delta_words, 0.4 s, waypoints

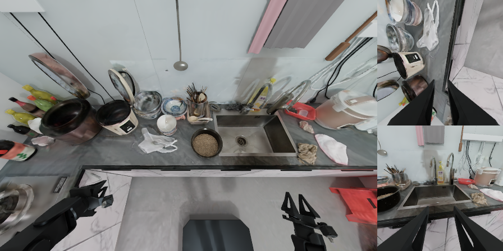R 457 558 -39, 16 0 99, 99 -1 -16, 50. L -361 505 2, 1 81 58, 9 58 -81, 26. Base. Camera 756, -1 87 50, 100 1 0

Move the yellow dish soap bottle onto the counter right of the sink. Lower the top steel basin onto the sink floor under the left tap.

R right 0 tipaway 0 close 1 L close 1 B520496500
